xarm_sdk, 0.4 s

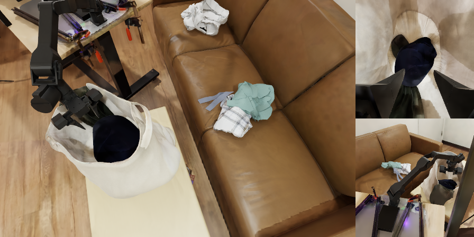R 433 -376 329, 45 0 -89, 1 -100 1, 62. Camera 897 -395 995, -30 34 -89, 74 67 1
arm.set_servo_cartesian([432.7, -376.1, 328.6, 179.7, -27.0, 0.5])
arm.set_gripper_position(613)

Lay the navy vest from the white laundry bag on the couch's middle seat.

arm.set_servo_cartesian([449.6, -353.6, 222.3, 181.6, -23.2, 4.0])
arm.set_gripper_position(530)
